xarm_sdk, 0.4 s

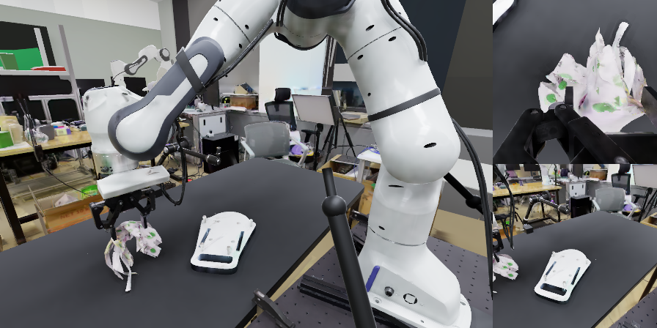R 478 394 125, 0 0 -100, 2 100 0, 65. Camera -94 534 485, 68 -65 -33, -69 -72 0
arm.set_servo_cartesian([478.1, 394.0, 124.6, -179.8, 0.2, 179.1])
arm.set_gripper_position(659)

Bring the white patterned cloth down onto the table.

arm.set_servo_cartesian([467.3, 381.4, 157.0, -179.9, 0.2, 179.2])
arm.set_gripper_position(260)
